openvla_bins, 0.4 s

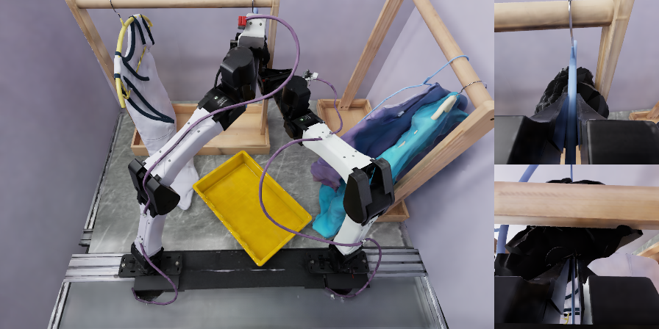R 36 -293 831, -30 -84 45, 1 47 88, 12. L 9 -327 730, 10 -92 38, 100 9 -3, 11. Camera 952, 1 -52 -86

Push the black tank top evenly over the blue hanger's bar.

128 127 127 129 127 128 34 129 129 128 128 128 128 0
